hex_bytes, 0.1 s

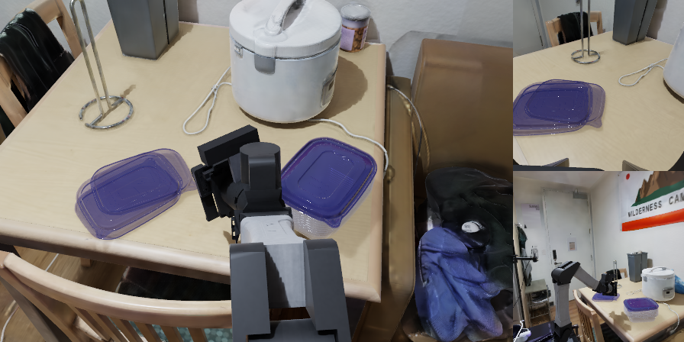R -66 627 561, -49 35 80, 84 -3 54, 59. Camera 753, 0 72 70, 100 0 0

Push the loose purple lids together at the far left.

7B17CF88F87981D7D838C
